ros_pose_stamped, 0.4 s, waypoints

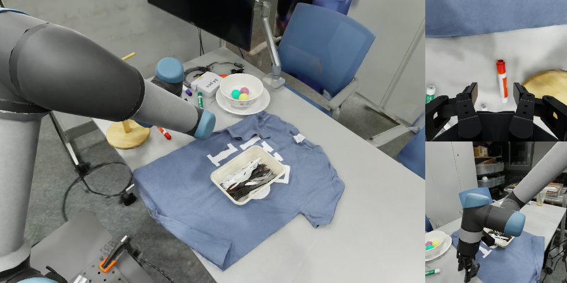R 587 347 103, 13 30 -95, -94 35 -2, 50. Camera 104 -292 874, 49 44 -75, 67 -74 0
pose: {position: {x: 0.5869, y: 0.3470, z: 0.1025}, orientation: {x: -0.565, y: 0.809, z: 0.087, w: 0.138}}
gripper: {position: 0.0503}

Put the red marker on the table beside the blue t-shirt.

pose: {position: {x: 0.5820, y: 0.3631, z: 0.1056}, orientation: {x: -0.602, y: 0.775, z: 0.119, w: 0.152}}
gripper: {position: 0.0504}
